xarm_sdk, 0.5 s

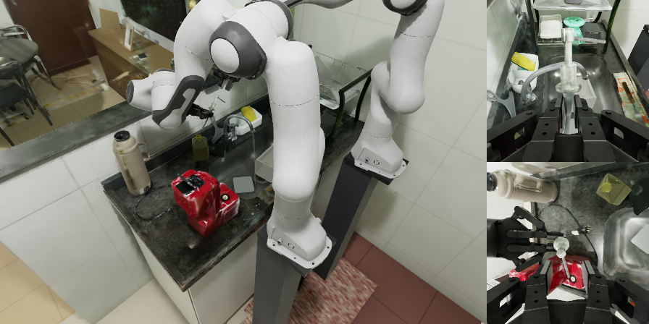R 486 109 432, 2 56 -83, -2 -83 -56, 34. L 495 199 338, -9 -81 -59, -100 7 5, 11. Camera -295 760 1007, 52 -49 -70, -69 -72 0
right.set_servo_cartesian([485.7, 109.2, 432.2, -146.2, -0.2, -1.6])
right.set_gripper_position(344)
left.set_servo_cartesian([495.4, 199.3, 338.4, 175.2, -54.0, -90.1])
left.set_gripper_position(113)

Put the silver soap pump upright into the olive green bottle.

right.set_servo_cartesian([489.3, 117.6, 431.7, -144.7, -0.1, 0.4])
right.set_gripper_position(341)
left.set_servo_cartesian([492.9, 196.7, 336.0, 174.6, -54.8, -89.9])
left.set_gripper_position(2)
